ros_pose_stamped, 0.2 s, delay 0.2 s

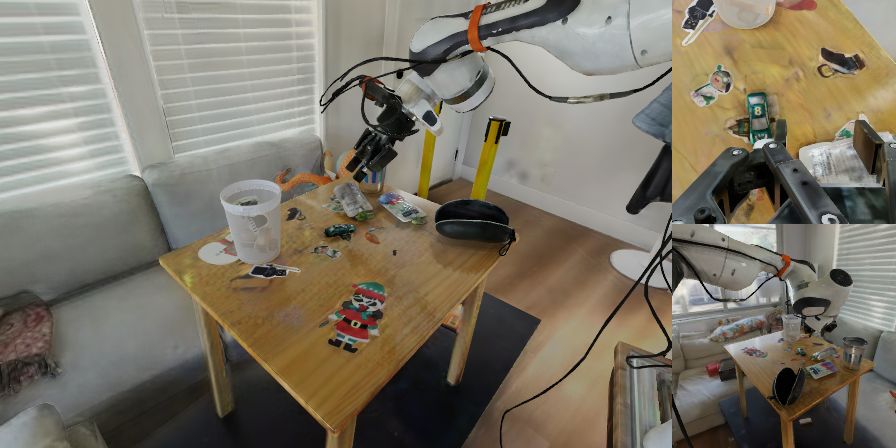R 720 -46 120, 41 49 -76, 77 -64 1, 53. Camera 326 588 444, 49 -70 -53, -82 -58 0
pose: {position: {x: 0.7197, y: -0.0462, z: 0.1205}, orientation: {x: -0.849, y: -0.401, z: -0.312, w: 0.144}}
gripper: {position: 0.0529}

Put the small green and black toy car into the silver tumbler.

pose: {position: {x: 0.7025, y: -0.0129, z: 0.0744}, orientation: {x: -0.826, y: -0.436, z: -0.327, w: 0.143}}
gripper: {position: 0.0535}
